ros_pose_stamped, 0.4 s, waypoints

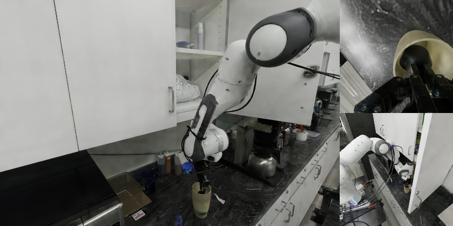R 596 -17 152, -4 -3 -100, 87 -49 -2, 14. Camera 147 513 685, 77 -59 -23, -61 -79 -2
pose: {position: {x: 0.5963, y: -0.0167, z: 0.1517}, orientation: {x: 0.863, y: 0.504, z: -0.027, w: 0.002}}
gripper: {position: 0.0142}

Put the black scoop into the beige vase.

pose: {position: {x: 0.6039, y: -0.0171, z: 0.1293}, orientation: {x: 0.863, y: 0.504, z: -0.016, w: 0.009}}
gripper: {position: 0.0000}
